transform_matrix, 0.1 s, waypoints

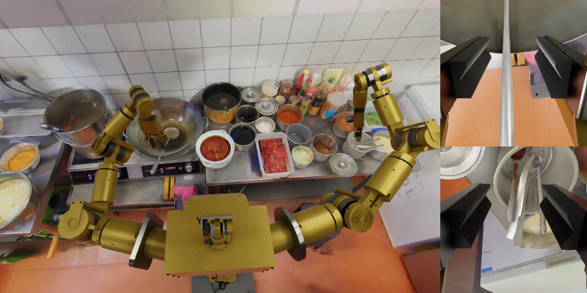R 433 -719 455, -6 -41 -91, 92 -38 11, 45. L 485 300 368, -7 0 -100, -11 -99 1, 41. Camera -181 -10 1428, 52 -1 -85, -5 -100 -2
right matrix: 0.393 0.917 -0.062 0.433 0.827 -0.382 -0.412 -0.719 -0.401 0.111 -0.909 0.455; gripper: 0.045
left matrix: 0.991 -0.112 -0.071 0.485 -0.112 -0.994 0.000 0.300 -0.070 0.008 -0.998 0.368; gripper: 0.041

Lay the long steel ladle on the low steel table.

right matrix: 0.394 0.917 -0.062 0.433 0.827 -0.383 -0.412 -0.719 -0.402 0.111 -0.909 0.454; gripper: 0.046
left matrix: 0.994 -0.110 0.005 0.528 -0.110 -0.994 0.012 0.305 0.004 -0.012 -1.000 0.312; gripper: 0.042
